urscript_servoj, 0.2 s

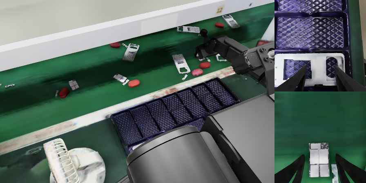R joints -40 31 33 -54 -45 -6 52, 605 -369 20, 53 -1 -85, -3 -100 -1, 58. L joints 10 -18 -77 120 17 -9 -74, 95 -78 29, -2 -51 -86, -100 0 2, 51. Camera -59 288 747, 59 -25 -77, -39 -92 0
servoj([-0.6983, 0.5423, 0.5708, -0.9484, -0.7803, -0.1077, 0.9014]) # right
rq_move(108) # right
servoj([0.1678, -0.3147, -1.3475, 2.0914, 0.2955, -0.1595, -1.2862]) # left
rq_move(125) # left

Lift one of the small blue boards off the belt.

servoj([-0.7111, 0.5335, 0.5775, -0.9182, -0.7725, -0.0884, 0.8766]) # right
rq_move(107) # right
servoj([0.1658, -0.3190, -1.3518, 2.0776, 0.2755, -0.1573, -1.2705]) # left
rq_move(124) # left
